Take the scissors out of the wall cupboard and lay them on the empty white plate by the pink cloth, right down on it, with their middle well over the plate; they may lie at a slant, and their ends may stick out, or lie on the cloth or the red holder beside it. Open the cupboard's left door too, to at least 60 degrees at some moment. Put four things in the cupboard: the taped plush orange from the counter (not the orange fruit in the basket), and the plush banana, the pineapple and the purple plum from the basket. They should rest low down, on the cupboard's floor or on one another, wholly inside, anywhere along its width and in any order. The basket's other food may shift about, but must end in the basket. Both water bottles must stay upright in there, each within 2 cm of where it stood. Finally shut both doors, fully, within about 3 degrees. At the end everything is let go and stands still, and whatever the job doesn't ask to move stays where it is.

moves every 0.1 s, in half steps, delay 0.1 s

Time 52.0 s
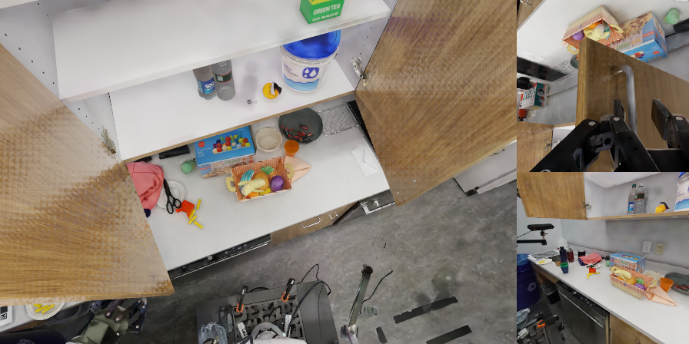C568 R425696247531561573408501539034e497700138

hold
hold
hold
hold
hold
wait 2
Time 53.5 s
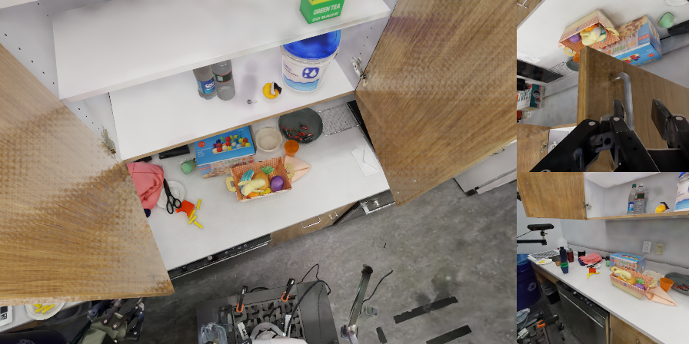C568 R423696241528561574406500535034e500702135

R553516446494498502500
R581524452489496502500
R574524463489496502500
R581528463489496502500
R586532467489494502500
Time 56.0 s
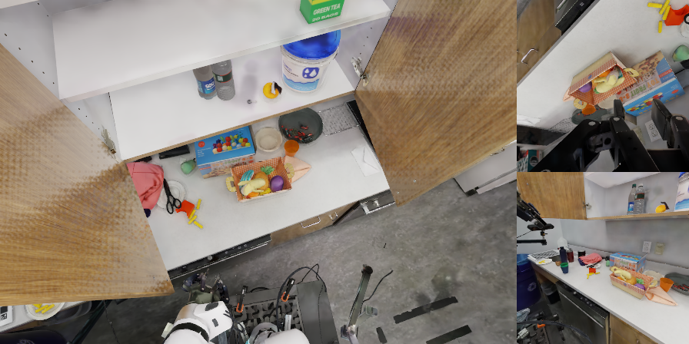C568 R466729259507580560410479537034e530715128

R527560566492512513500
R521552553491510508500
R518554557489510509500
R517556563489510509500
R521562572488512510500
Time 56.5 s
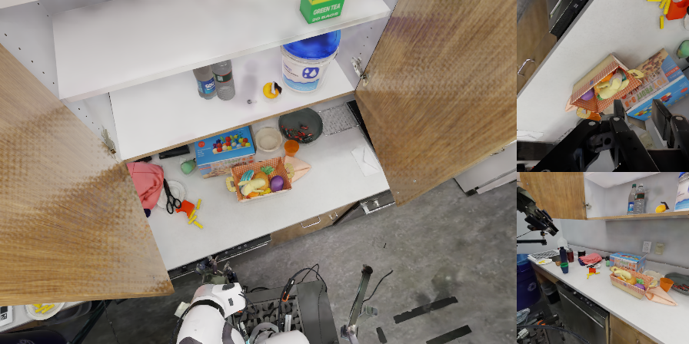C568 R471736269503581558414472543034e526712129

R516554557488510508500
R513556561487510506506
R512556566488510508506
R515562574487510509500
R511556560487508506500
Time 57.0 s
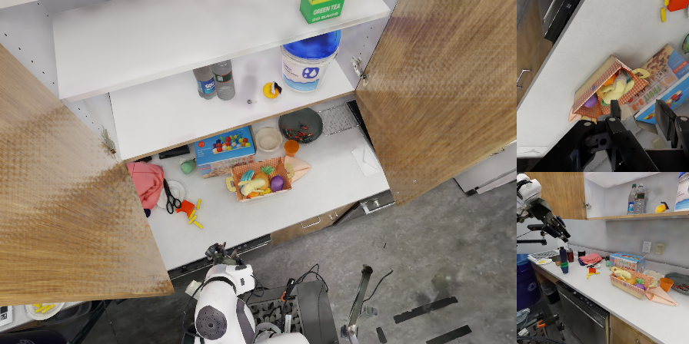C568 R476744280500583556419467549040e522705134

R510558563486510507506
R508560567486510507506
R510564577484512508500
R506556563486510507500
R503556567484510505507
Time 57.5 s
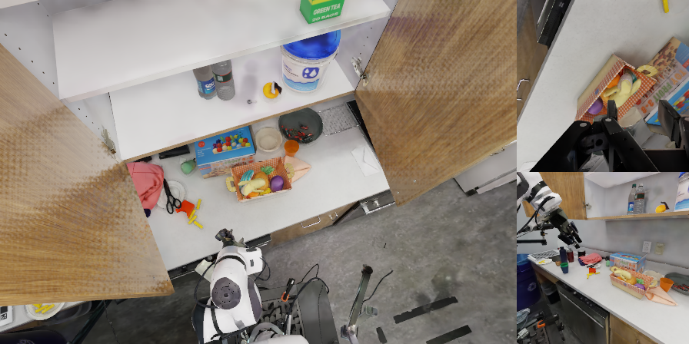C568 R481753293498585552426464556046e515693145

R499556572484512508507
R501558581484514508500
R497550569484512505500
R497556572483512507507
R494558578482514509507
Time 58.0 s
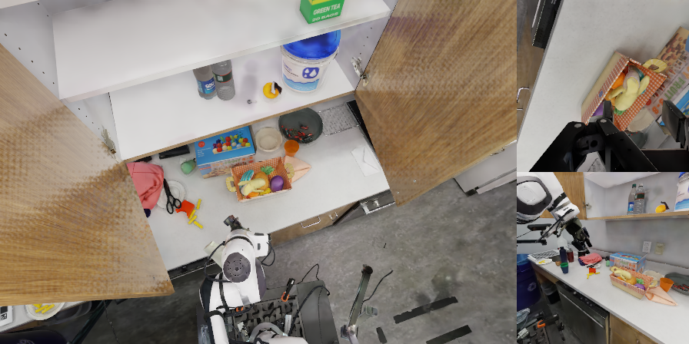C568 R484760304497587549432462563055e511683159

R496564584483516511500
R491556570484512508500
R491560573484512508507
R488562577483514511507
R491568585483516511505
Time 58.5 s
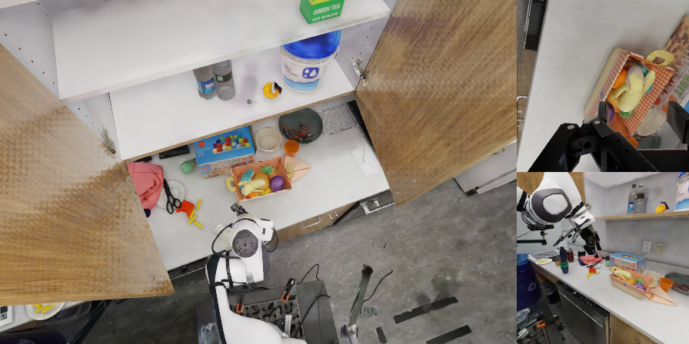C568 R487766315495589546438461569065e509676174

R488562570484514508500
R489566574484514508507
R487568578483514511507
R487572585484516513505
R484564570485512510500
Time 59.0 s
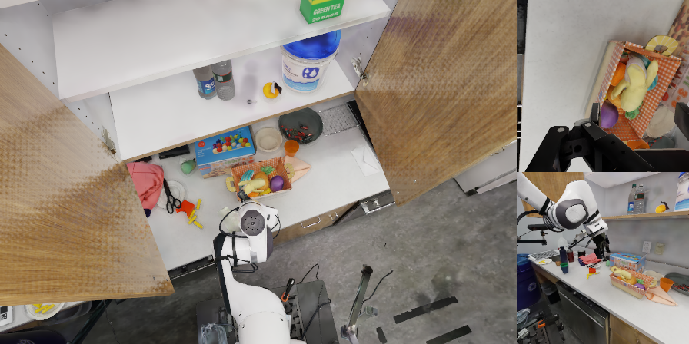C568 R491773329494590542449461576074e508673193

R483570573483512511508
R483572576483512511508
R483574580483514511505
R481568570485512510500
R480568564485510510507
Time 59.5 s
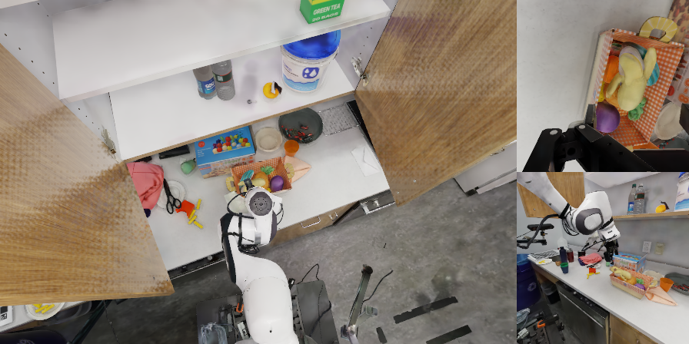C568 R494780340492592539456461581082e508674208

R476564554487510509507
R474560548486508507507
R473556542487506506500
R470552534487506506500
R470548527487506506500
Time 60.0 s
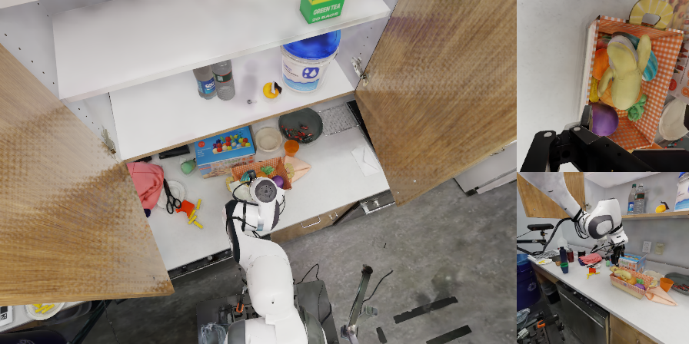C568 R496785350490592538463462584089e509676219

R468546521487504506500
R468546516486504504500
R467546515486502504500
R466548513486502504500
R465546509486502504500
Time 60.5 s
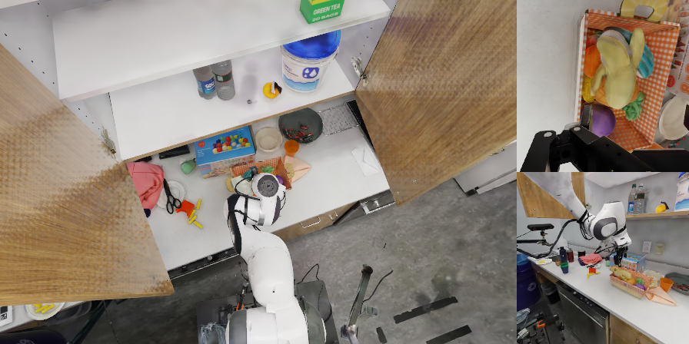C568 R497787355489592537466461586089e509678225

R466542503486502504500
R465540497488500503500
R463538495487500502500
R464536493487500502500
R464536493487500502500
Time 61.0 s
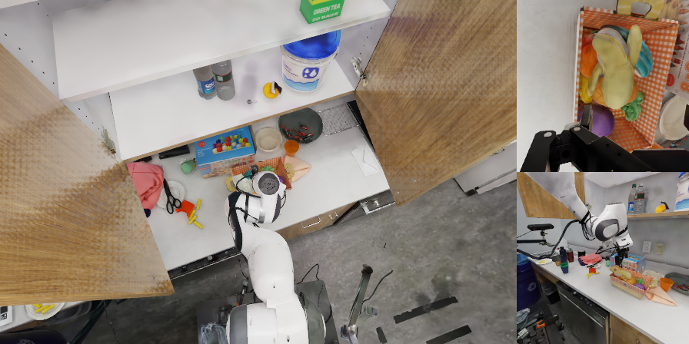C568 R497788356489592537467462586089e509679227

R464532493488498500500
R471522495491498501500
R484512498
hold
R504496499
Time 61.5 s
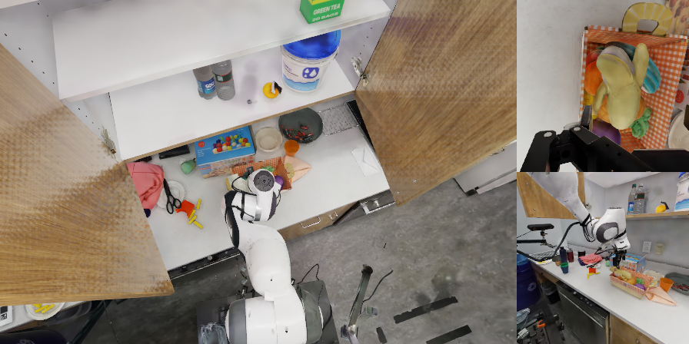C568 R492793355487594532467466588089e509680230

R505496497
R505496497
R507498496
R507498496
R507498496
R504498495
R504498495
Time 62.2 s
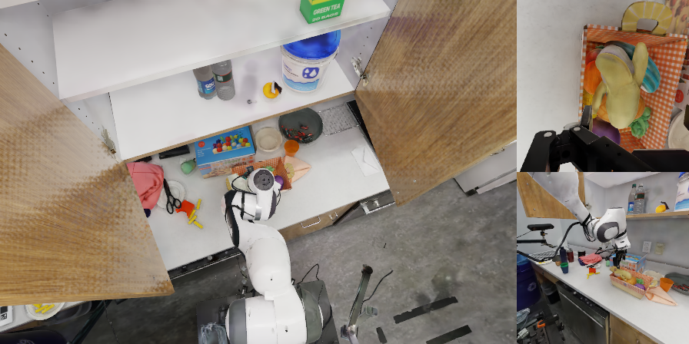C568 R493793355488594532467466588089e509680230

R502498496
R501498494
R498526504502500499493
R494554513500500500493
R492558517502500499495
R489578531502500499495
R485590543504500499495
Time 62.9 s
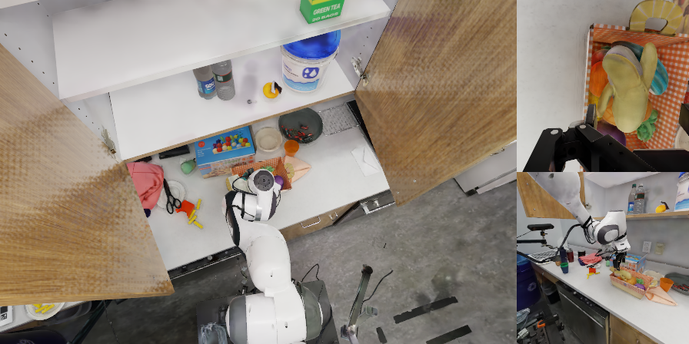C568 R493798355488595530467468589082e509682233

R484578544506500501495
R480584549
R477588553
R478572550
R481552544506500501460
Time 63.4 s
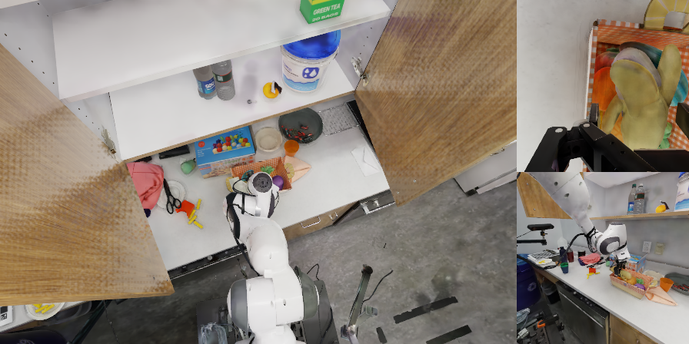C568 R492812358488595529467468589077e508687242

R484530537506500501460
R486514530507500500460
R488508525507500500460
R488508522506500501460
R489510519504500499460
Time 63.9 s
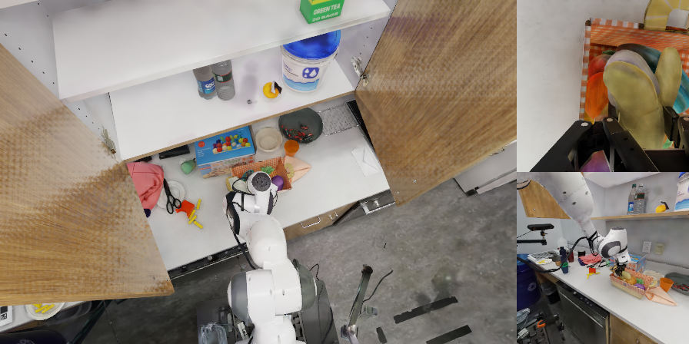C568 R491815361488595530467468589044e508690246

R492510517504500499460
R494510513503500501460
R498508508
R502504503
hold
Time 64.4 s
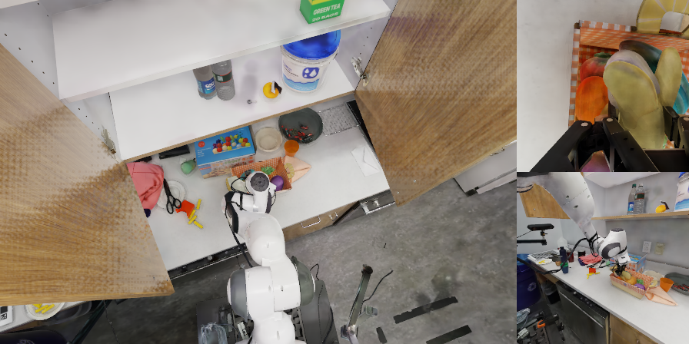C568 R490816363488594532467466588044e508691247

hold
R505456485
R507414471
R507372460
R503344446
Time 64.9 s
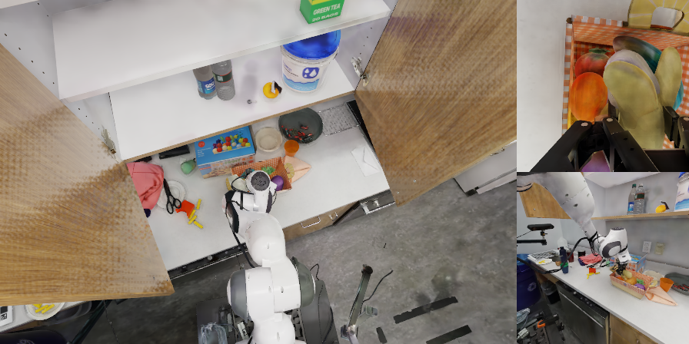C568 R491810364488593534467464587044e508688244

R498332432
R497334426
R497386430494500499490
R501438440494500499490
R505482449493500497490
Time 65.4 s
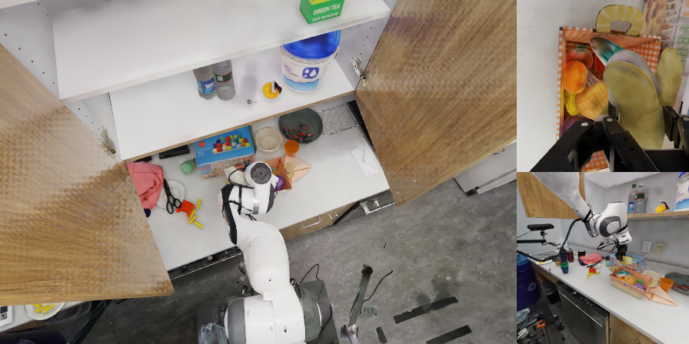C568 R489783360487593535467463587044e508680230

R507504460493500497490
R506506465493500497490
R505500471494500499490
R502496475
R502492482
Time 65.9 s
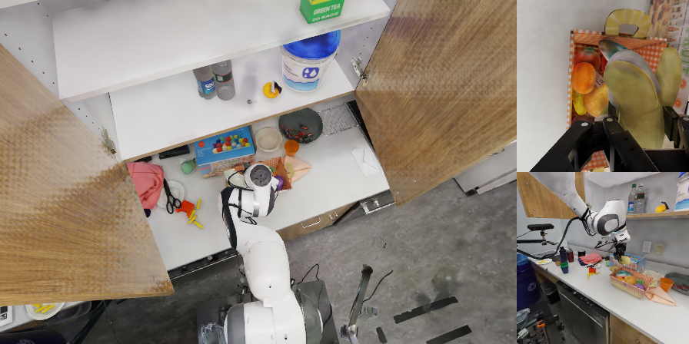C568 R490784357487594533467465588044e508679227

R501492487
R503494493
hold
hold
R499504503
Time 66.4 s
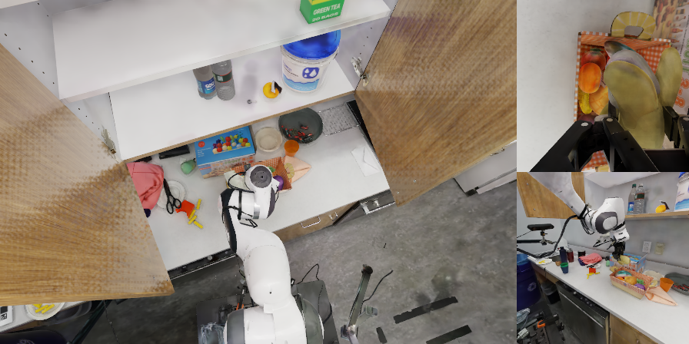C568 R490783354488594532467466588044e508678224

R498504504
R499502506
R499502506
R499502506
R499502506
R499502506
R499502506
R494458506506500501490
R491414504512500504490
R487372502519500507490
R483346497520500508490
R481336489521500510490
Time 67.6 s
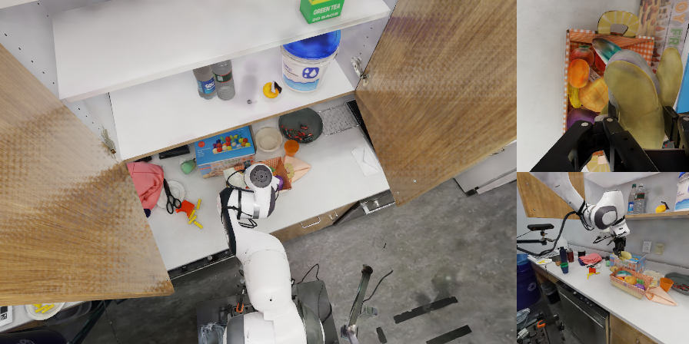C568 R490770357487591539467459585044e508676219

R480338484519500511490
R479344483519500511490
R478348485518498512490
R478350485519498514490
R478352488519498514490
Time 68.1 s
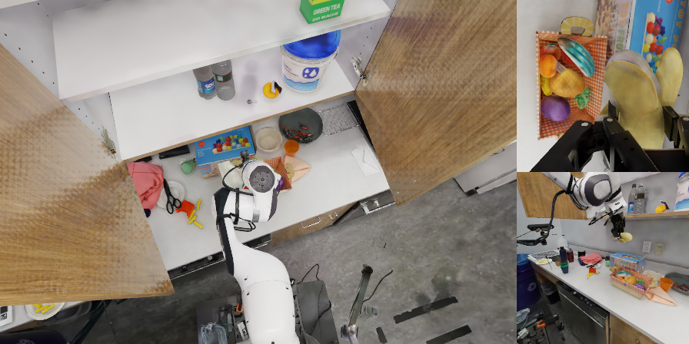C568 R487741356483584551470446579044e509674206

R479352490518498512490
R479352490519496511490
R480350492519498511490
R478350493518498512490
R474356508518498512490
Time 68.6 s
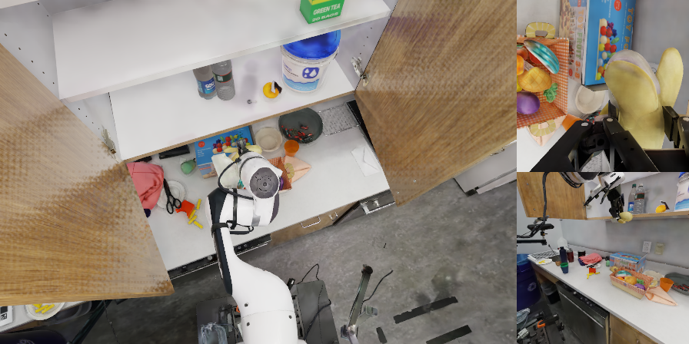C568 R485716355480576561472435571044e509673198

R468358521518498512490
R461394547513498513490
R457426569509498511490
R453456586505496508490
R453484603503498508490
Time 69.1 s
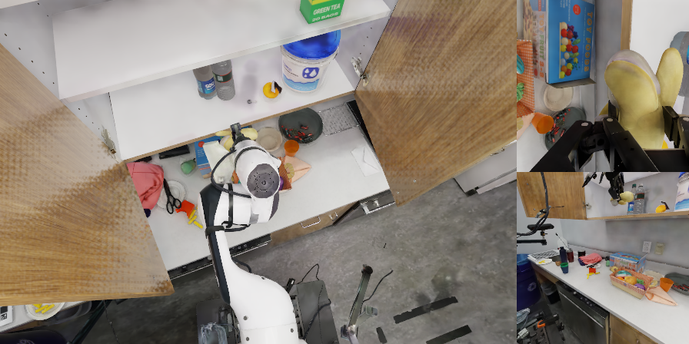C568 R480693360476568570475426563044e509673200

R452498613500498507490
R453504614
R456510615
R458514614
R460516607
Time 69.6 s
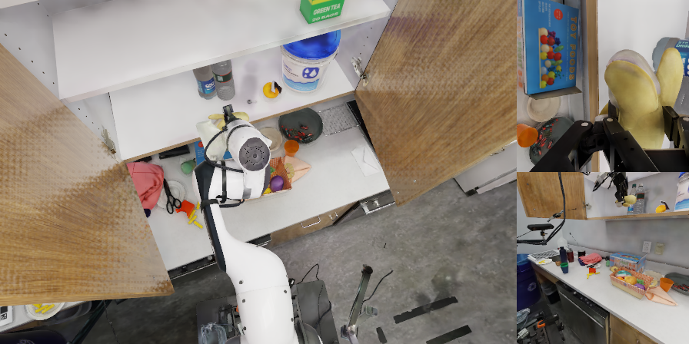C568 R474695375474568569476426563044e507675214

R469510585
R474514570
R480518556
R483520547
R484520541
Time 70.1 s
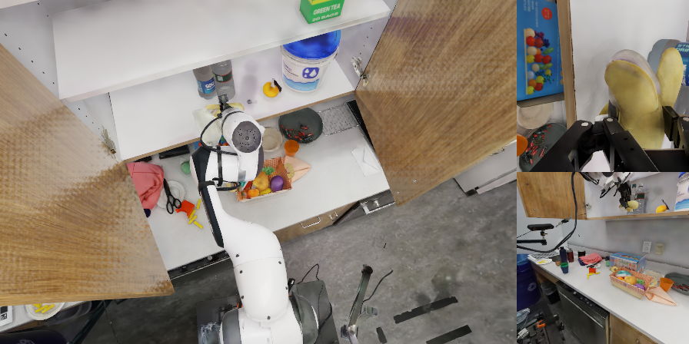C568 R469700387474568568476427564044e506679227

R486516538
R487512535
R488508532
R488508532
R489508531
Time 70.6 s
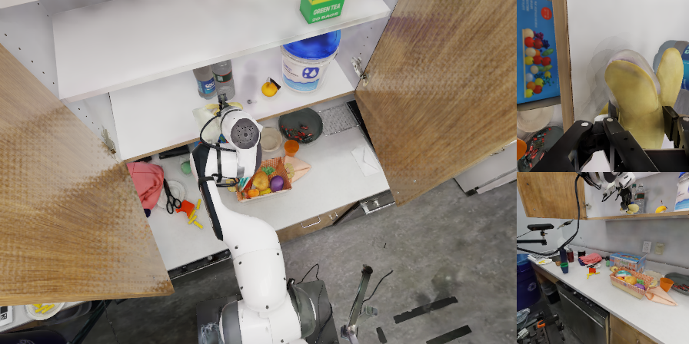C568 R468704390474569568476427564044e505681231

R488508529
R490504525506500501527
R491500523506500501527
R493496519506502501527
R493496519504502502518
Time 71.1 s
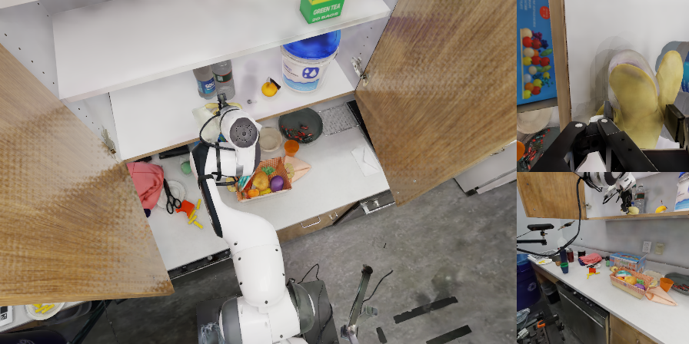C568 R467706392474569568475427564057e505682233

R494496516504502502509
R494496516
R495498515
R496500512
R500500507
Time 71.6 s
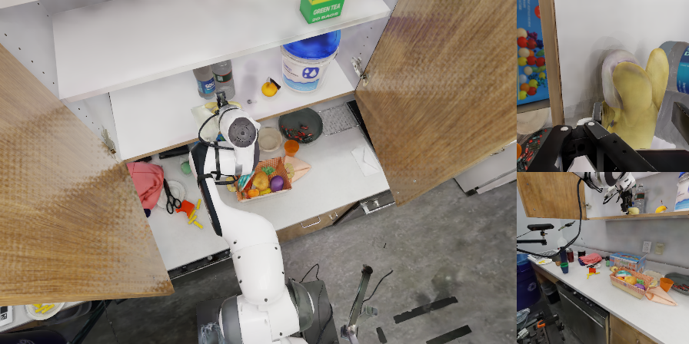C568 R467705394474568569476426563070e504682234

hold
hold
hold
hold
hold
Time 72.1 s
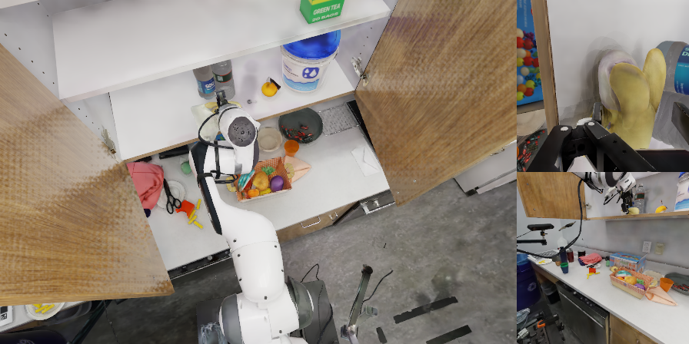C568 R466705394474567570477426563070e504682234

hold
hold
hold
hold
R499502496
R499502496
R499502496
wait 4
R513468465
R524432434
R533428409
R537440389
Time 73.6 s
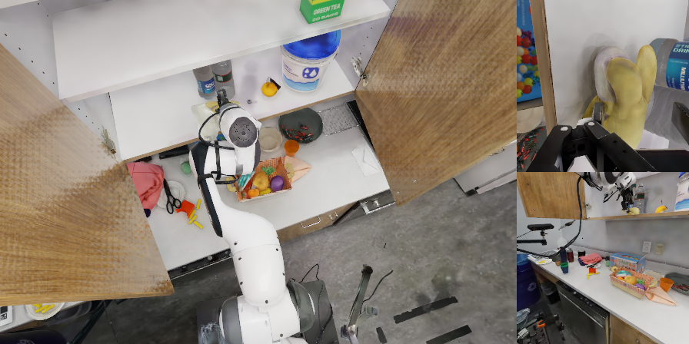C568 R469698391475566571477425562070e505681230

R536460383
R525486407
R526506409496496501500
R531518408496494501500
R537522399497494502500
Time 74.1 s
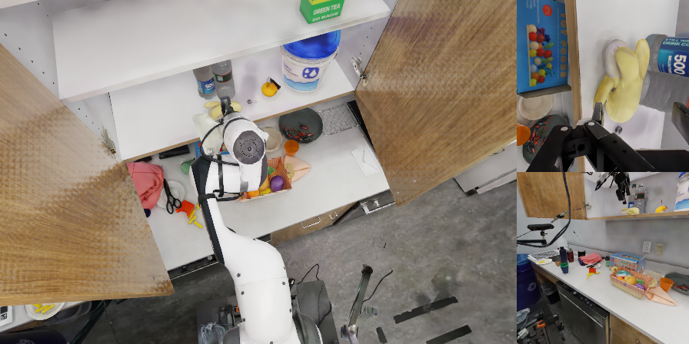C568 R474692375476567570477426563070e507675215

R533516416497494502500
R534532425496492501500
R535550434494488499500
R539570439493484497500
R531556453494486499500
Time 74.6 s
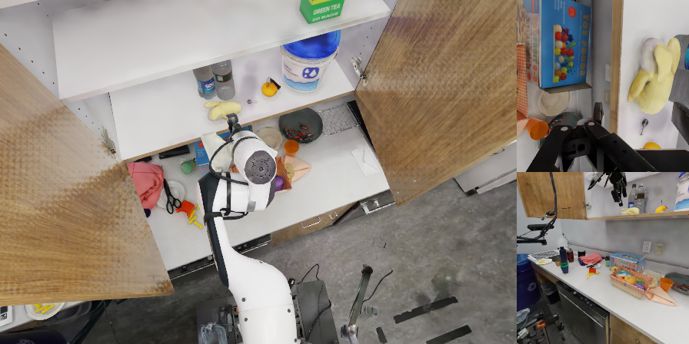C568 R479698364475569568474428564070e508673204

R527560465493486497500
R522566476493484497500
R521578481492482496500
R515564486494484499500
R515564490494484499500
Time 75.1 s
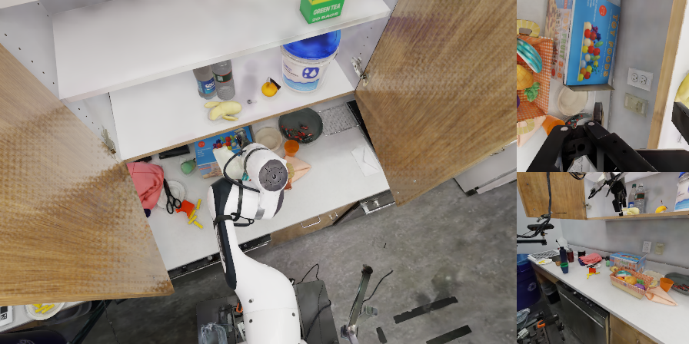C568 R485712359474574561466433566070e509673201

R514566493494482499500
R517576496493480497500
R510562501494484499500
R509566503493482497500
R509570503493482497500
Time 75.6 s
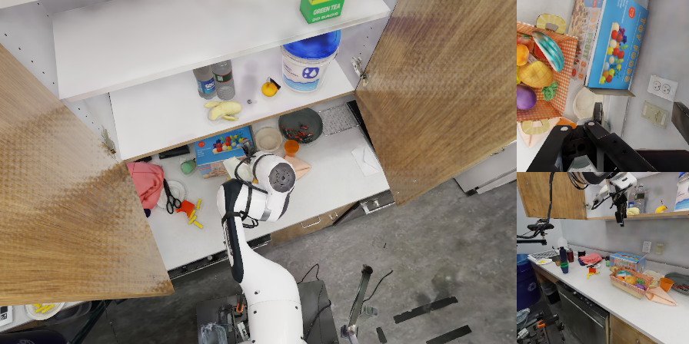C568 R490727357473579555457439567070e510673203

R512578504492480498500
R509562503493484500500
R511564505493482500500
R509568503492482498500
R512578504492480498500
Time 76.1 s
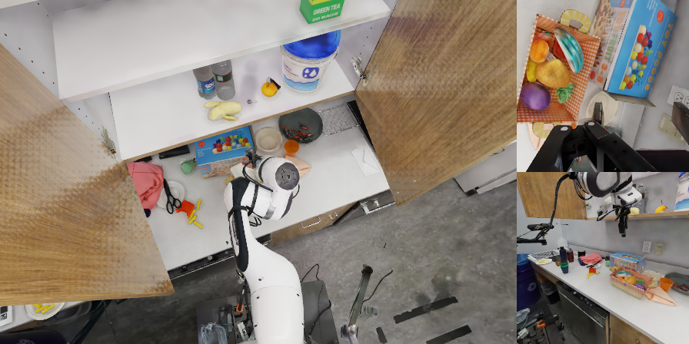C568 R494740356472583548450444567070e510674207

R508562504493484500500
R509566506493482500500
R511568505492482498500
R514578503491480497500
R511562505494484499500
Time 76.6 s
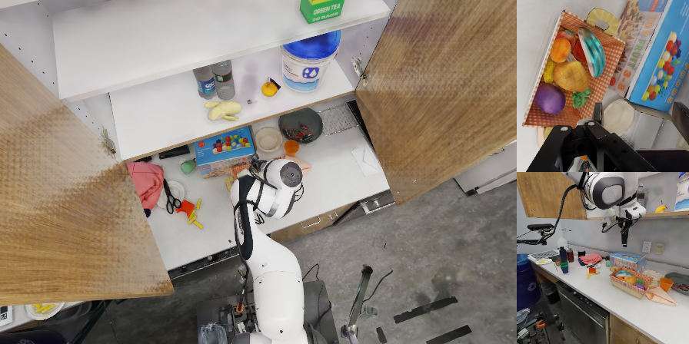C568 R498757355472587540441452565070e511675213

R511566510494484499500
R514570510493482497500
R517578511491480497500
R513564513493484497500
R515566519491482497500
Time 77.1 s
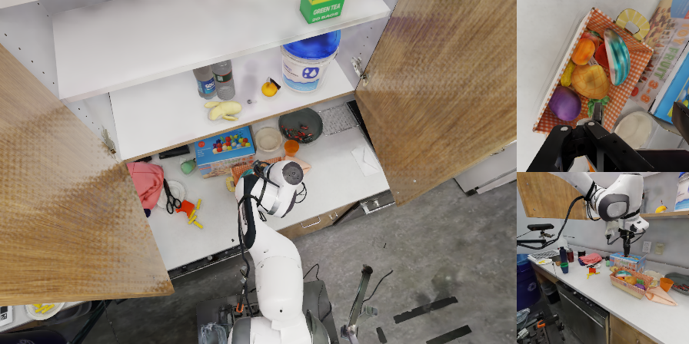C568 R501770354473590533435458563070e511676220

R516566528489478495500
R520574535488476493500
R519560536489480495500
R519562547487476492511
R517562556485472488511
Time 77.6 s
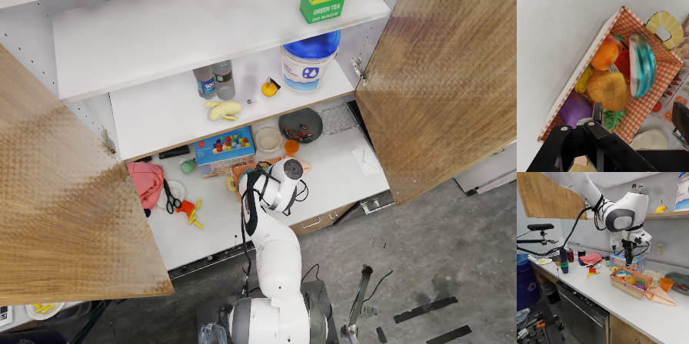C568 R504785355474594522426465558074e511681231

R516560561485472488508
R514548558489476490500
R513542556489478490508
R512532552490480492508
R512526547490482492505
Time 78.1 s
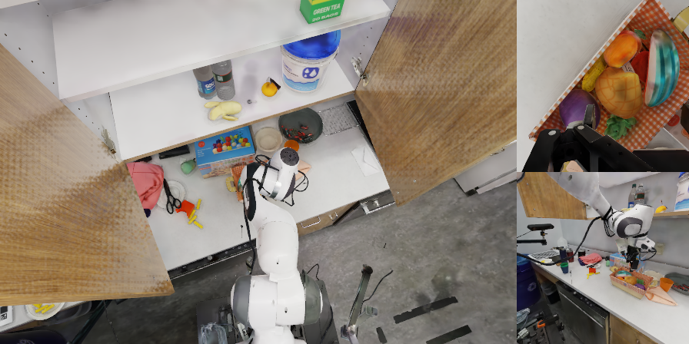C568 R505795361478597512418475551089e510687243

R510522544491484494500
R509518539492484496500
R509516535494486494500
R508514533495486496500
R508514531495488496500
